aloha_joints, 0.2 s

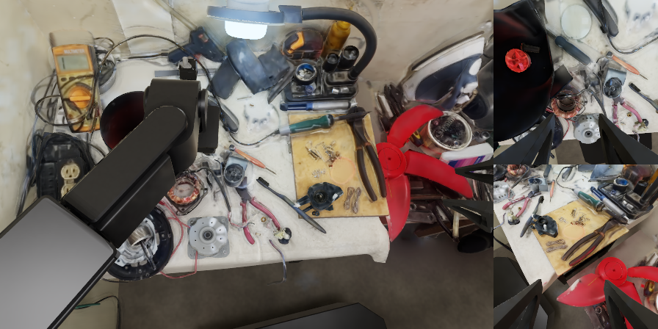R joints -47 80 42 -122 -88 8 48, 489 -260 159, 53 56 -64, 73 -69 0, 65. L joints 108 -31 -108 82 111 33 -74, 661 177 157, 13 -5 -99, -24 -97 1, 46. Torso joints 200. Base. Camera 396 176 716, 34 -14 -93, -22 -97 7
[1.880, -0.545, -1.887, 1.424, 1.939, 0.573, -1.297, 0.46, -0.826, 1.391, 0.739, -2.122, -1.538, 0.134, 0.845, 0.65, 0.200, 0.000, 0.000, 0.000]

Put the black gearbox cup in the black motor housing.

[1.892, -0.512, -1.913, 1.448, 1.952, 0.557, -1.280, 0.53, -0.826, 1.391, 0.739, -2.122, -1.538, 0.134, 0.845, 0.66, 0.200, 0.000, 0.000, 0.001]
